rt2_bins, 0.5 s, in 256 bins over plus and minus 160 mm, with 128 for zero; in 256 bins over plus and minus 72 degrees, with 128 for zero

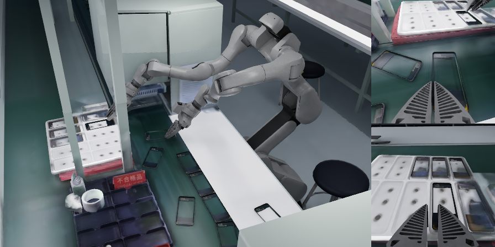R 790 -346 96, 69 2 -72, 2 -100 0, 23. L 510 -123 44, 63 -12 -76, -19 -98 0, 2. Camera 990 1484 1273, -28 -78 -56, -94 34 0

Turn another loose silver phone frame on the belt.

0 128 128 128 128 128 128 204 128 127 117 128 128 128 255
